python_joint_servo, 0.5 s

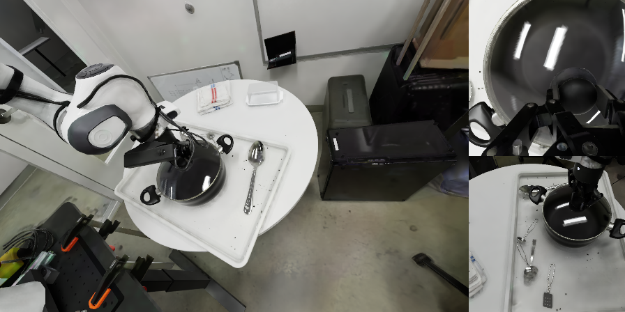R joints -5 33 1 -133 -2 167 -36, 500 -31 151, 0 1 -100, -57 82 0, 45. Camera 391 -463 604, 35 49 -80, 52 -81 -26
arm.servo_j([-0.093, 0.571, 0.018, -2.326, -0.041, 2.909, -0.625])
arm.gripper.move(0.045)

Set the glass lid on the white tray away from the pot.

arm.servo_j([-0.103, 0.379, 0.058, -2.396, -0.046, 2.782, -0.667])
arm.gripper.move(0.006)
